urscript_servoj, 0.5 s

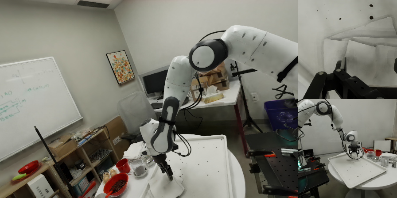R joints -13 46 7 -104 -9 148 -44, 628 -62 55, -2 0 -100, -70 71 2, 78. Camera 301 557 653, 39 -90 -21, -89 -31 -34
servoj([-0.2230, 0.8007, 0.1234, -1.8136, -0.1537, 2.5884, -0.7718])
rq_move(29)

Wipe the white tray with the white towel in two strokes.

servoj([-0.2089, 0.8722, 0.1054, -1.7727, -0.1688, 2.6423, -0.7528])
